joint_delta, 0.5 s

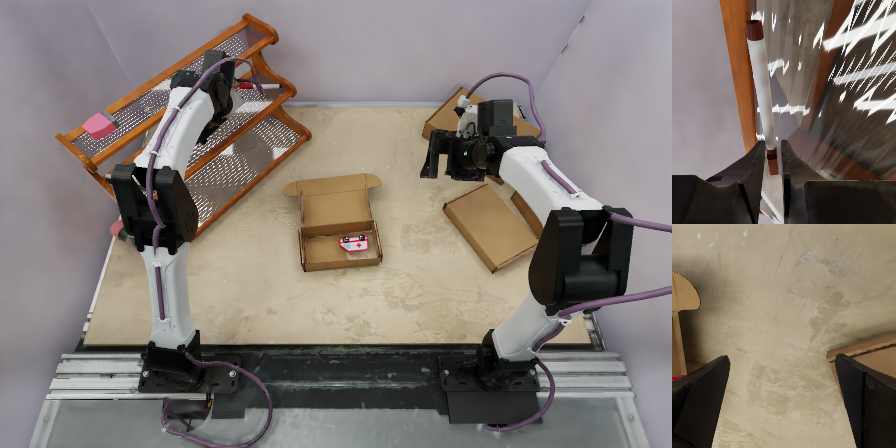R joints 2 99 76 -29 -15 6, 427 -239 129, 57 29 -77, 11 -96 -28, 87. L joints -7 129 126 -64 -36 34, 500 361 174, 37 55 -75, -42 -62 -66, 13. Camera -114 13 861, 48 -1 -88, 0 -100 1

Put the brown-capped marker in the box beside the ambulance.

R500500500500500500499 L502501500503497502501
